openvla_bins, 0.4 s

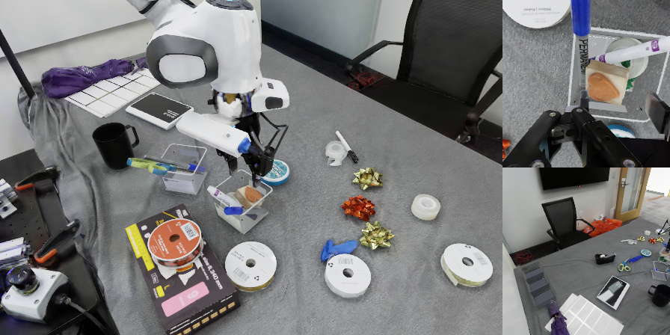R -13 18 728, 5 76 64, -78 -37 51, 60. Camera 613, -5 -74 -67

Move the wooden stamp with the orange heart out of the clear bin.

128 129 129 129 129 128 174
